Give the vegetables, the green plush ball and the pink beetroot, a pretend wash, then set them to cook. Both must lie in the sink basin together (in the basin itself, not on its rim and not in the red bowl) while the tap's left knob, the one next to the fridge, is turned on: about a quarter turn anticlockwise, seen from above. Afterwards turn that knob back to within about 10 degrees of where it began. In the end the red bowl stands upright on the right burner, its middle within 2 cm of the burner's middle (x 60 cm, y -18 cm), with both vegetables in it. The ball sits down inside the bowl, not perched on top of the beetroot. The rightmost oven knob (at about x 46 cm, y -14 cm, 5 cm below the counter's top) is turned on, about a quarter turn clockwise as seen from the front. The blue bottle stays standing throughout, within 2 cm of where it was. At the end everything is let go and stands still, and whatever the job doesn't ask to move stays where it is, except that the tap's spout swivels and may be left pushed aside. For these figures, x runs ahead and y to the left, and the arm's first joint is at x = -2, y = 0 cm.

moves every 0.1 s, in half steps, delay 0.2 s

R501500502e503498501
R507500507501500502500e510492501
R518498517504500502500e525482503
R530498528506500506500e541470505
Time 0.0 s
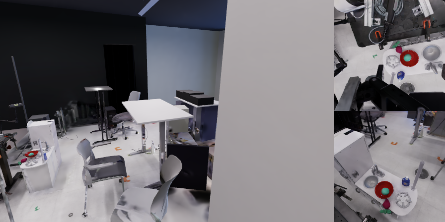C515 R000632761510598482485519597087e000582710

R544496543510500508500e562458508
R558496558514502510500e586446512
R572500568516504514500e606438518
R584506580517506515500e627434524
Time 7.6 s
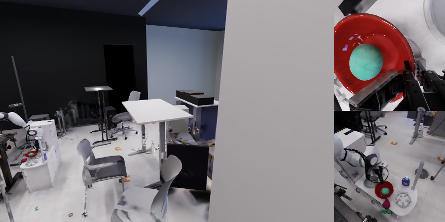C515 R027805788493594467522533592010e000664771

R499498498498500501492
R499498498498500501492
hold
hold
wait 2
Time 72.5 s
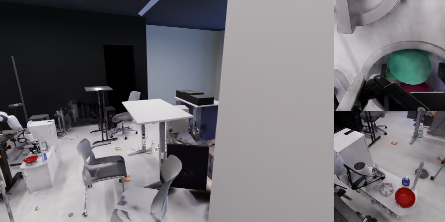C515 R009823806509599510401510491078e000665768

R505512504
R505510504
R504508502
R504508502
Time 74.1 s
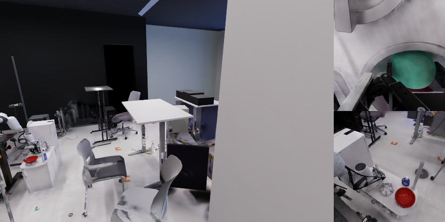C515 R009825807509599510401510489059e000669767

R500498500500500500460
R500498500500500500460
hold
hold
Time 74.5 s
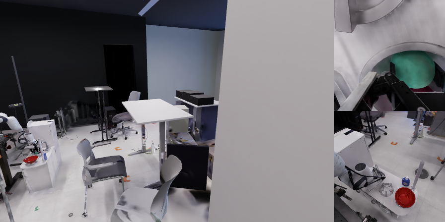C515 R010825807509599510401510489055e000668767

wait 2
R499476498
R498452497
R497414495
R492384491
R492370469
R491370449
R492392424
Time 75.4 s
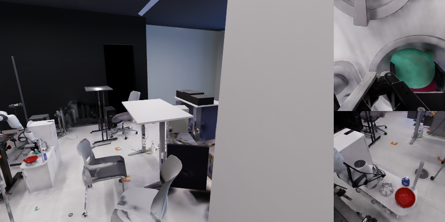C515 R012817808510599510401511489055e000661768

R494416409
R497436405
R499446408
R502450413
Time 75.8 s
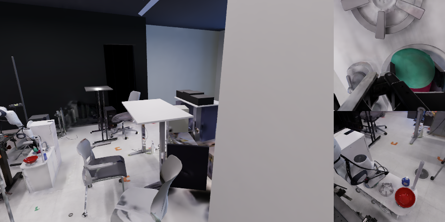C515 R015803798510599509401511489055e000645764

R504450417
R498458444
R502458447
R505458445
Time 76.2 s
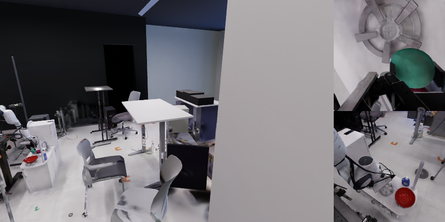C515 R018798783509599508401510490055e000639755

R512458433
R506464449
R512468445500498500490
R517470444498496501490
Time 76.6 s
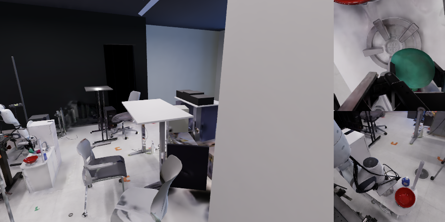C515 R022794773509599508401510489055e000635748

R523470436497494502490
R531474426492492505490
R541478419489492505490
R549482421487490506490
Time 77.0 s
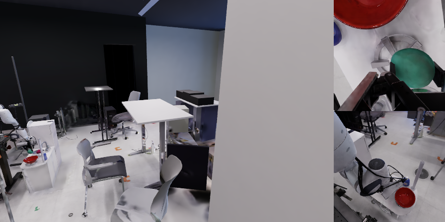C515 R026791764509599507401510488055e000632742

R539488449490492504490
R541494453490492504490
R543498449489490505490
R553500438487490506490
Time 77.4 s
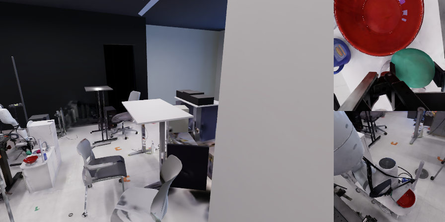C515 R032789751506600502401506484055e000631738

R545504455490492504490
R549522454491492501490
R548540453489492502490
R540542463492492503490
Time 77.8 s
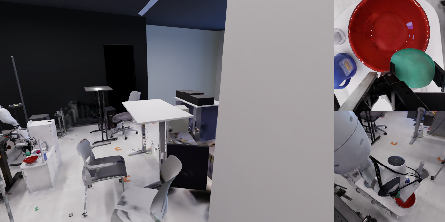C515 R038787742503600496402503480055e000632737

R535560473496494500490
R529568486
R525572494
R521560499
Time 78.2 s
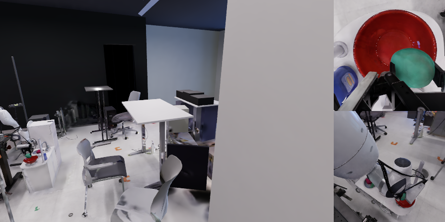C515 R042792736502600492403500477055e000638736

R518554503
R517546504
R515540505
R515536505
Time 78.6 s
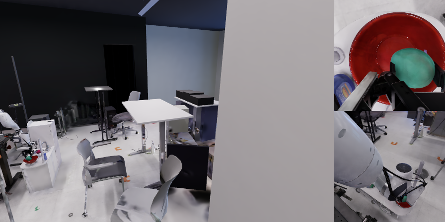C515 R043800734502600492403500477055e000647735

R512528504
R510526505
R510526505
R509528506
